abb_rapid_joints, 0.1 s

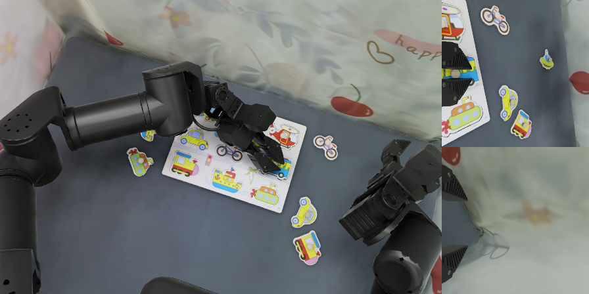R joints -4 -18 -4 -134 -77 58 -86, 474 -326 156, 68 -40 -62, -51 -86 0, 64. L joints -61 34 -78 -89 29 22 -54, 404 -61 38, -17 -69 -70, -97 24 0, 12. Camera 173 -3 1015, 23 7 -97, 31 -95 0
T_ROB_R: MoveAbsJ [-4.4,-17.9,-4.1,-133.6,-77.3,58.1,-86.3], vmax, fine, tool0;
T_ROB_R: g_MoveTo 63.5;
T_ROB_L: MoveAbsJ [-60.8,34.3,-78.1,-89.5,28.8,21.7,-53.8], vmax, fine, tool0;
T_ROB_L: g_MoveTo 12.5;

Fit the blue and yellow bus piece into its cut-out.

T_ROB_R: g_MoveTo 64.4;
T_ROB_L: MoveAbsJ [-60.4,34.1,-78.3,-89.0,28.4,21.4,-53.7], vmax, fine, tool0;
T_ROB_L: g_MoveTo 0.0;
